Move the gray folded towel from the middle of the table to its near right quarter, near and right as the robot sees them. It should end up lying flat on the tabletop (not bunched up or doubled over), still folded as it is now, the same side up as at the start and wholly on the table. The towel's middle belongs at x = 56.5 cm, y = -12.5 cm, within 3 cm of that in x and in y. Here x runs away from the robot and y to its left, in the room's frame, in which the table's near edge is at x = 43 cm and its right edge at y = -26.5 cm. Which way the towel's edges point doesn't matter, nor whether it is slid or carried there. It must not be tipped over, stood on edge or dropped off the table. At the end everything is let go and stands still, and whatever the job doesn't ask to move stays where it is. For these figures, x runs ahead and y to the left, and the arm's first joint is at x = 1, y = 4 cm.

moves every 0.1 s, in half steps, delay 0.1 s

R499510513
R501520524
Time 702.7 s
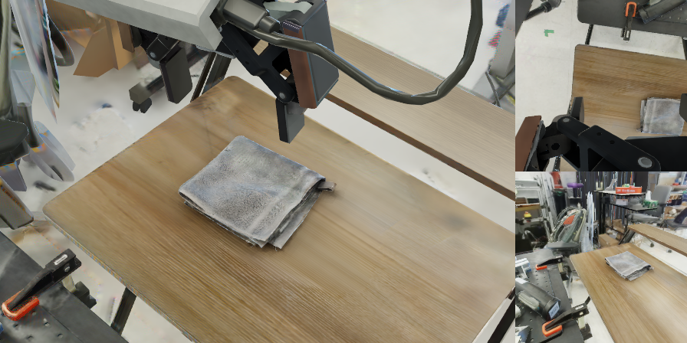C547 R495589343510599498416509553090e390516277

R503546557501502503500
R502570590501504503500
R501598624502508505500
R500618647502510505500
R503632657501510507500
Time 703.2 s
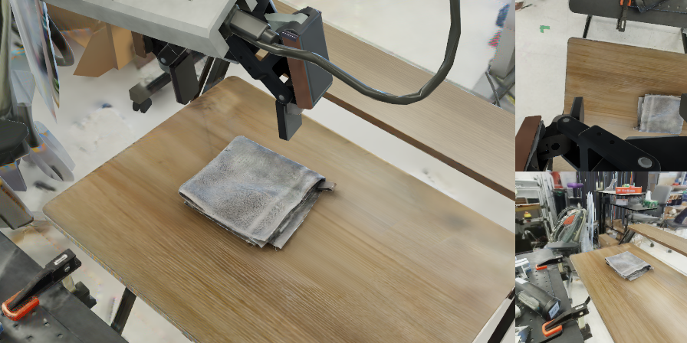C547 R496601356510600498416509554090e397514284

R504636659501512507500
R506638656501512507500
R510634655503512508500
R512632656503512508500
R513632654503512508500
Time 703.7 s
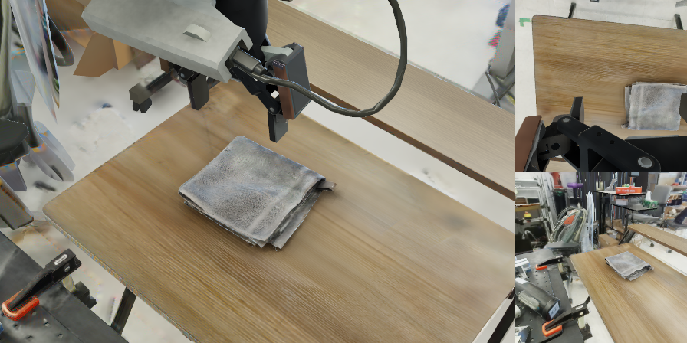C547 R495627383507600498418507557090e415513305

R513636654501512507500
R513640654503512508500
R513646652503512508500
R512650650503512508500
R514646640501512507500
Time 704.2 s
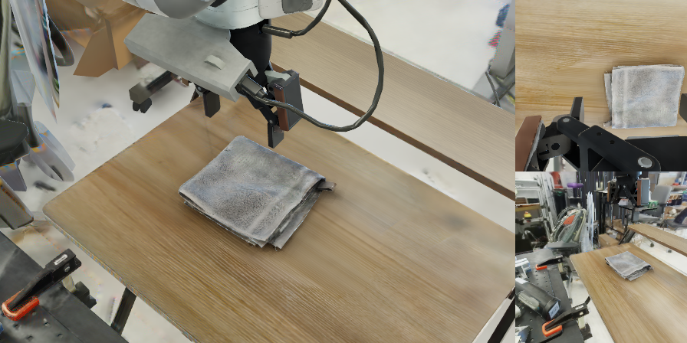C547 R495654408503600498421503561090e432524329

R513642633502512505500
R513620616502512505500
R510602601505512504500
R509570577505510504500
R508546559504508502500
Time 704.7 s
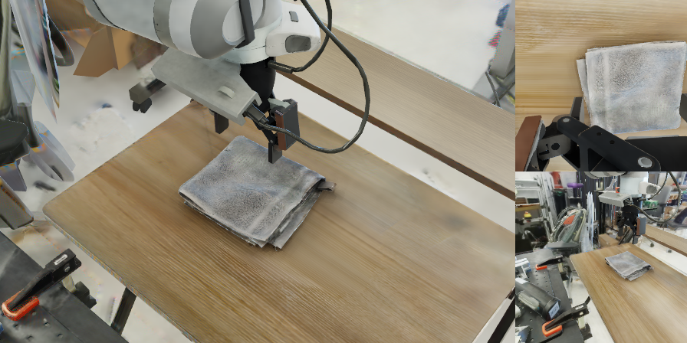C547 R496678425500600498423502564090e442539347

R507518540504506502500
R503502529504506502500
R501494520504506502500
R498492516504506502500
R497492514502506501500
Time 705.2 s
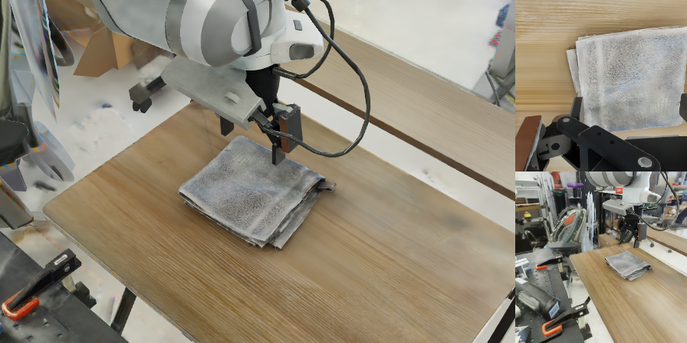C547 R497681429500600499423501564090e444545351

R497494514502506501500
R497494512
R497496507
hold
hold
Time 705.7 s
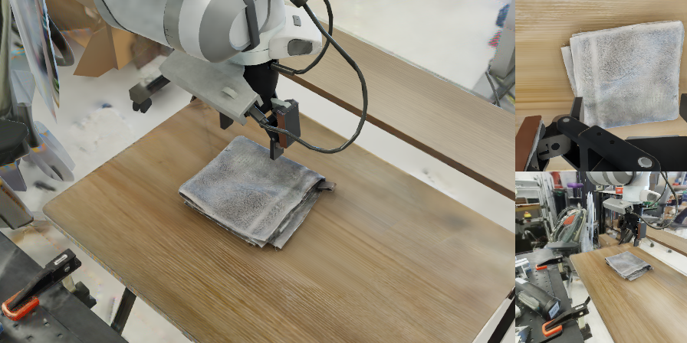C547 R497680431500600500425500566090e444545351

R502502496
R502502496
R502502496
R502502496
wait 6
R501514507
R502528512
R504566521
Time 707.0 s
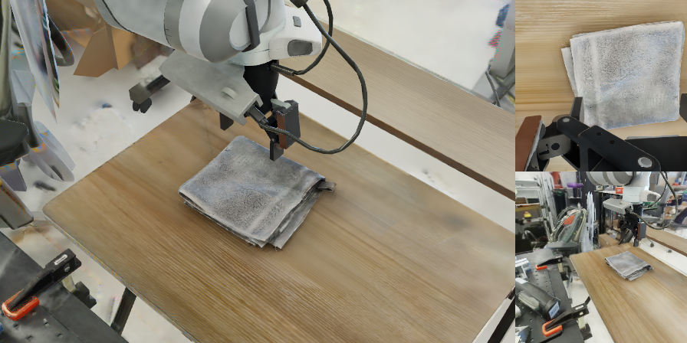C547 R497681431500600499425500566090e445547353

R506598528
R509622532
R512636535
R512622529
R514602525
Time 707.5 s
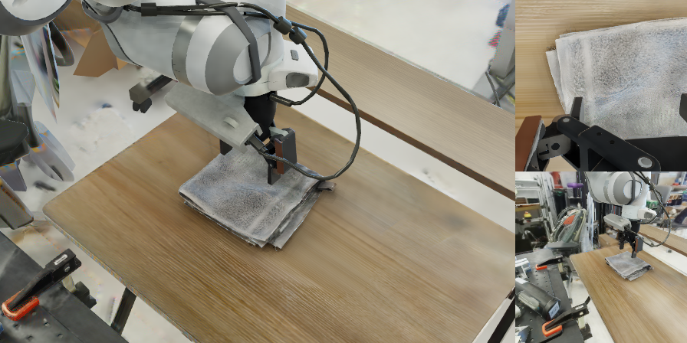C547 R496701433499600497425501566090e448558358

R513572521
R512546518
R511530515
R508522512
R505516509
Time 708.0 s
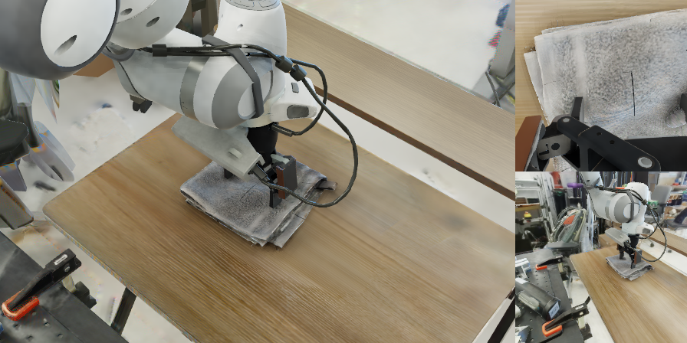C547 R497711435499600498425501566090e450568362

R504516506
R508514497
R511514489
R521514465
R528514442
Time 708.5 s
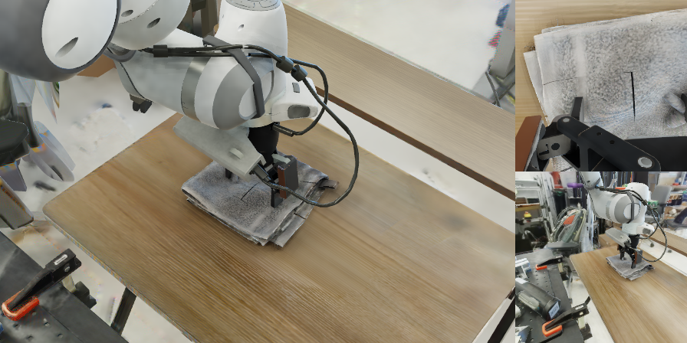C547 R498711435500600498425501566090e450568362

R537514414
R541512389
R540506370
R537504355
R533504351
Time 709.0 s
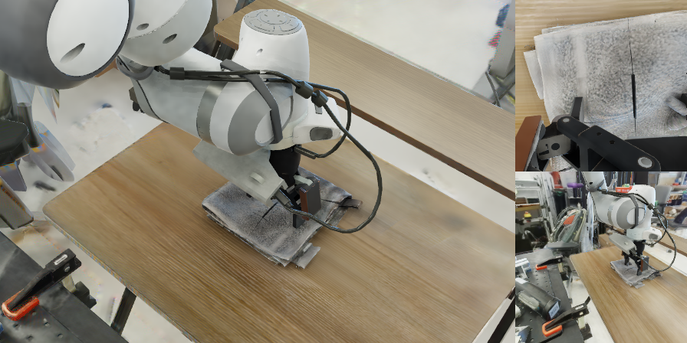C547 R508713422502600499426502567091e454566357

R527504354
R524504356
R521504359502496505500
R520504361502496505500
R519504363502496505500
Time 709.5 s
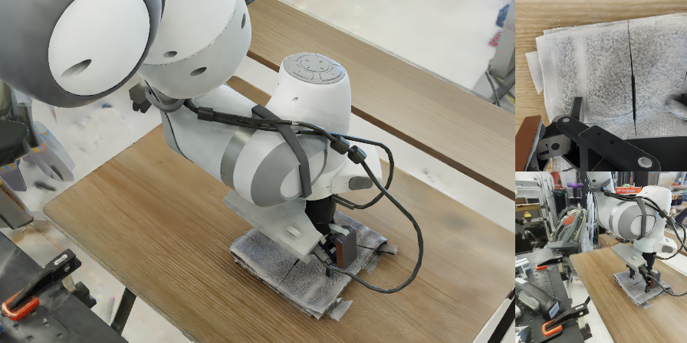C547 R519713400501600499426502567091e461561349

R516504366
R514504372503496503500
R506504386503496503500
R500504400503496503500
R490496425503494503500
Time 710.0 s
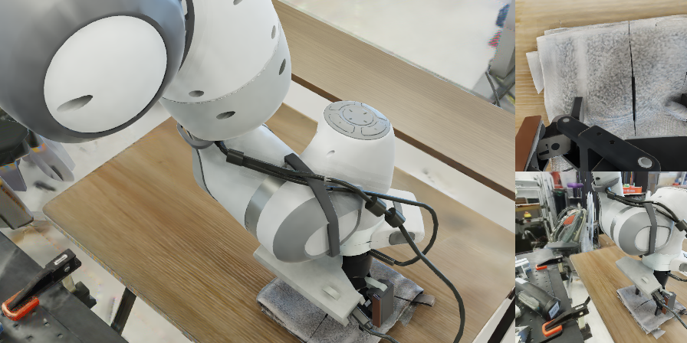C547 R527713380501600498427502568091e466559340

R482490443503494503500
R477490462503494503500
R473490476504494502500
R472490484504494502500
R472490489504494502500
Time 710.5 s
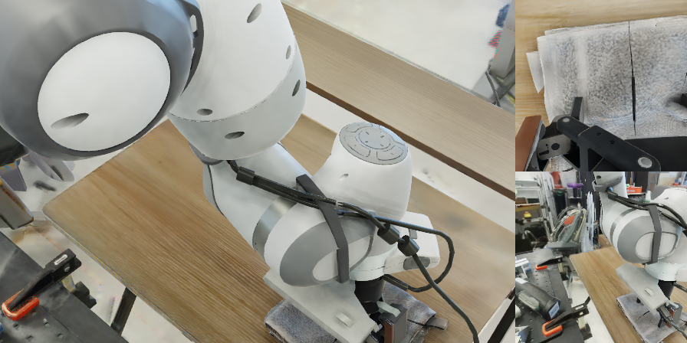C547 R529713374501600498427502568091e468557337

R472490489504494502500
R472490489504494502500
R474490489504494502500
R479490489
R488492493
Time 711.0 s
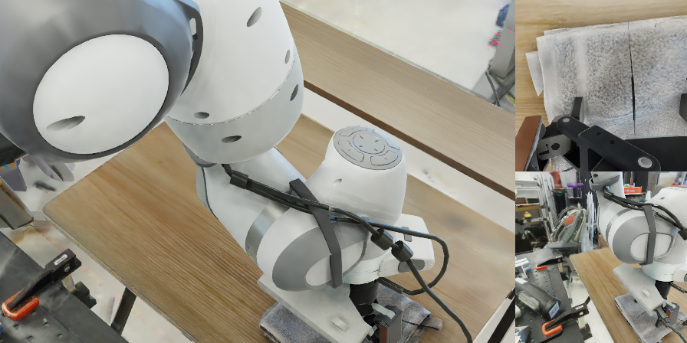C547 R526712373500600500425500567091e468556335

R497494497
R504496502
R505498504
R506500502
R506502502
